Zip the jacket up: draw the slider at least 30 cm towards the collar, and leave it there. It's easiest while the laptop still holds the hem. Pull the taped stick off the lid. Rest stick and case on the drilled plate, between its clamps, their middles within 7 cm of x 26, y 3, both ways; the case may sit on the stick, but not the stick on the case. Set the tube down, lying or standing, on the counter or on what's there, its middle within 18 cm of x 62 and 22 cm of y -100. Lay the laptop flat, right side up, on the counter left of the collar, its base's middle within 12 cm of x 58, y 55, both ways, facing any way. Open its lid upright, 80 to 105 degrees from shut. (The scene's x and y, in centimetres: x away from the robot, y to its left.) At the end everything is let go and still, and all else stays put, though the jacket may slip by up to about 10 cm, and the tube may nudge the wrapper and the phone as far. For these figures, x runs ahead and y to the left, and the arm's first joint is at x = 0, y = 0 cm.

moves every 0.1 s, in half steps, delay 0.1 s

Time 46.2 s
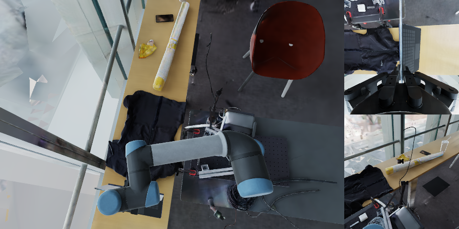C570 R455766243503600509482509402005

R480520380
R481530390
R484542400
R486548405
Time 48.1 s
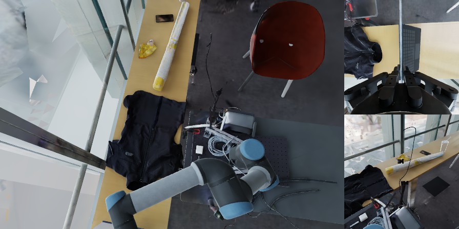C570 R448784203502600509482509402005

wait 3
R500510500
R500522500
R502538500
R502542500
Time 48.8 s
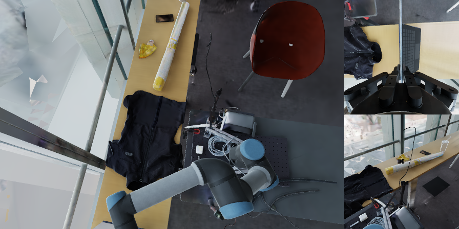C570 R448787203502600509482509402005

R502542504
R502538506
R506542529498498500495
R510548549496498500495
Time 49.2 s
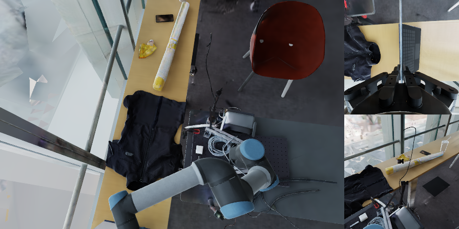C570 R448795204502600509482509402005

R513560567494500502495
R512568569494500502495
R513582567494500502495
R511590563492500499495
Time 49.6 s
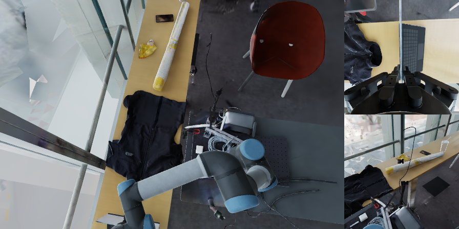C570 R450806216501600505483505402005

R510594553492500499495
R510594545492500499495
R510584531492500499495
R508574525494500500495
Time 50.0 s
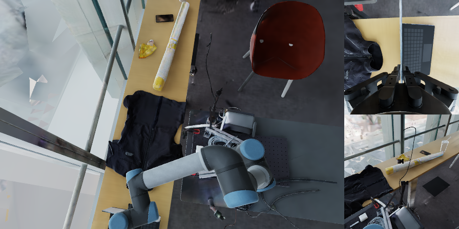C570 R452821224500600500482500402005

R505558512
R505554508
R506542502
R506538502
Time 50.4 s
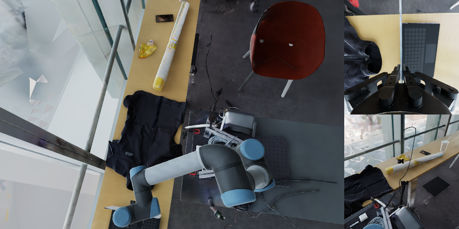C570 R452828226499600499482499402005

R504526500
R504522500
R506516500
R506514500
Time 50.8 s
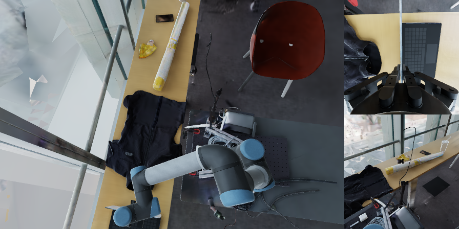C570 R452830226499600499482499402005

R504514500
R504510500
R502508500
R502504500
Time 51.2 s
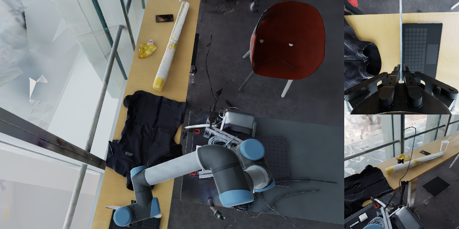C570 R452832226500600499482499402005

hold
hold
hold
R500500500500500500540
R500498500500500500540
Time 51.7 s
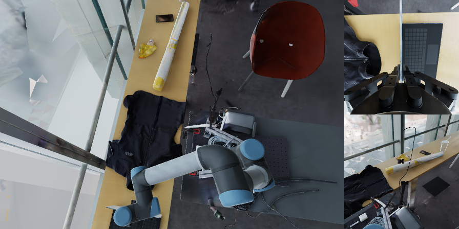C570 R452832226500600499482499402005

R500480500500500500540
R500462500500500500540
R500424500500500502540
R498400502500500502540
